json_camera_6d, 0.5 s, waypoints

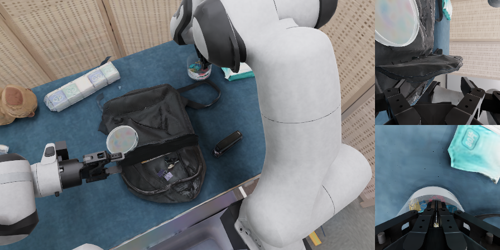R 71 -252 1009, 0 50 87, 56 72 -41, 2. L -198 111 703, 89 -15 43, 29 -55 -78, 79. Camera 805, -1 -47 -88
{"right": {"position": [0.071, -0.252, 1.009], "rotation": [0.827, -0.485, 0.285, 0.563, 0.716, -0.412], "gripper": 0.002}, "left": {"position": [-0.198, 0.111, 0.703], "rotation": [-0.354, -0.822, 0.446, 0.291, -0.550, -0.783], "gripper": 0.079}}

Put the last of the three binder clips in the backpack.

{"right": {"position": [0.066, -0.249, 1.012], "rotation": [0.611, -0.683, 0.399, 0.791, 0.521, -0.321], "gripper": 0.002}, "left": {"position": [-0.198, 0.111, 0.702], "rotation": [-0.354, -0.822, 0.446, 0.291, -0.550, -0.783], "gripper": 0.080}}
